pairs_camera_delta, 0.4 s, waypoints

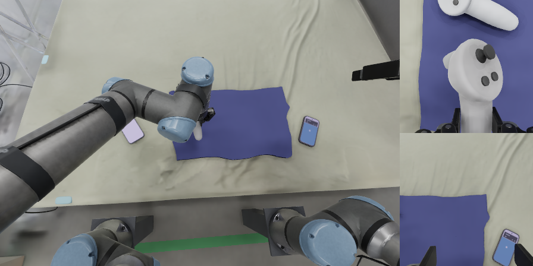R 386 -130 388, -9 -18 98, 99 -7 8, 87. L -17 -32 681, -4 35 94, 95 -26 14, 37. Camera 756, 4 -35 -94

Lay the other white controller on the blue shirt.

L: position x=+78 y=+38 z=+74 rotation rx=-0.1 ry=+0.0 rz=+0.0 grip=-37
